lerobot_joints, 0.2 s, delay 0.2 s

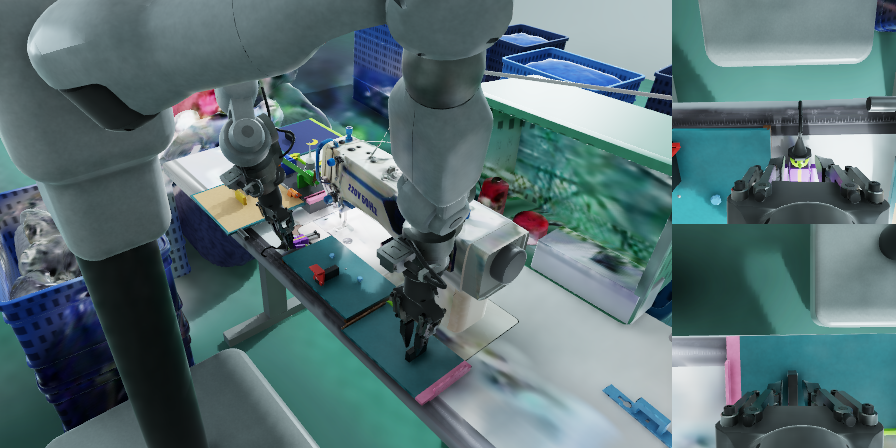R joints 60 36 -144 106 -42 25 -22, 337 -375 39, 0 -1 -100, -1 100 -1, 24. L joints -33 -85 112 -109 15 24 44, 335 27 24, 23 1 -97, 0 100 1, 35. Camera -124 -763 711, 50 65 -58, 80 -61 0
{"right_j1.pos": 60.1, "right_j2.pos": 35.6, "right_j3.pos": -143.9, "right_j4.pos": 106.0, "right_j5.pos": -42.1, "right_j6.pos": 25.4, "right_j7.pos": -22.1, "right_grip.pos": 27, "left_j1.pos": -32.8, "left_j2.pos": -85.0, "left_j3.pos": 112.2, "left_j4.pos": -109.4, "left_j5.pos": 14.5, "left_j6.pos": 24.0, "left_j7.pos": 43.9, "left_grip.pos": 40}

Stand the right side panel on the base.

{"right_j1.pos": 57.4, "right_j2.pos": 36.1, "right_j3.pos": -143.0, "right_j4.pos": 105.0, "right_j5.pos": -42.3, "right_j6.pos": 24.2, "right_j7.pos": -21.5, "right_grip.pos": 25, "left_j1.pos": -29.3, "left_j2.pos": -81.5, "left_j3.pos": 108.9, "left_j4.pos": -108.6, "left_j5.pos": 19.8, "left_j6.pos": 22.4, "left_j7.pos": 48.1, "left_grip.pos": 40}
